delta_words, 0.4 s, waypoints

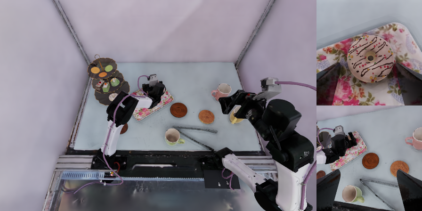R 270 523 329, -19 26 94, 95 31 11, 84. L -65 926 677, -20 40 90, 98 3 21, 83. Camera 951, -2 86 51, 100 2 0

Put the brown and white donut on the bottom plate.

R right 0 L right 3 down 3 away 12 tipaway 1 cw 1 tipright 1 open 1
